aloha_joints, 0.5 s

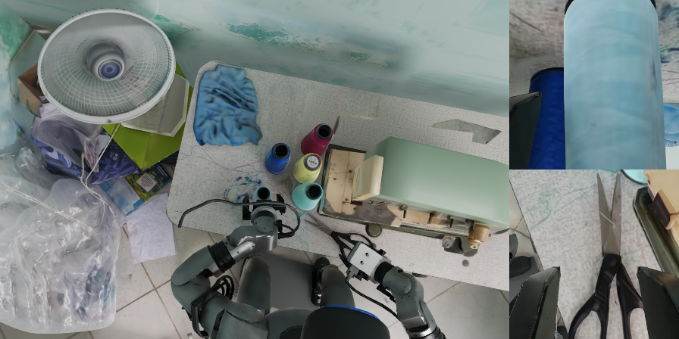R joints -1 -42 19 -44 3 46 42, 180 -74 105, 29 62 -73, 93 -36 6, 36. L joints -21 47 -35 -21 90 -25 -67, 264 150 60, 56 15 -81, -23 97 1, 69. Camera 170 154 1052, 16 3 -99, 22 -98 0
[-0.372, 0.824, -0.619, -0.368, 1.577, -0.436, -1.176, 0.85, -0.013, -0.733, 0.325, -0.767, 0.059, 0.808, 0.741, 0.44]

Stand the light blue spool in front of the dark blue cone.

[-0.328, 0.979, -0.563, -0.580, 1.296, -0.531, -1.268, 0.86, -0.013, -0.733, 0.325, -0.767, 0.059, 0.808, 0.741, 0.44]
